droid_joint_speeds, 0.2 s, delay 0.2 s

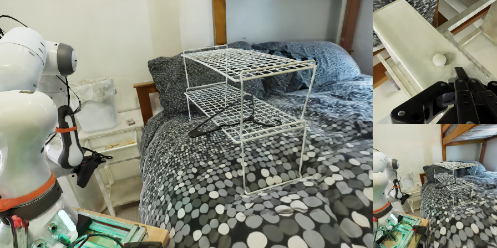R joints 27 59 17 -122 -135 106 107, 474 295 -129, 89 -7 -46, -36 51 -78, 0. Camera -229 -558 490, 82 39 -43, 37 -92 -12

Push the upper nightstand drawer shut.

[0.00, 0.10, -0.02, 0.36, 0.01, 0.22, -0.18, 1.00]
